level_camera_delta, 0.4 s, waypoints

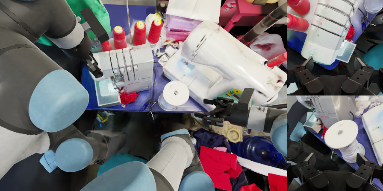R 231 531 88, -70 64 30, 66 43 62, 85. L -170 432 220, 2 100 2, 56 0 -83, 85. Camera 1112, 1 97 25, 100 -1 0

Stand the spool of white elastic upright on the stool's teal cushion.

R487568523570490521500 L500500500
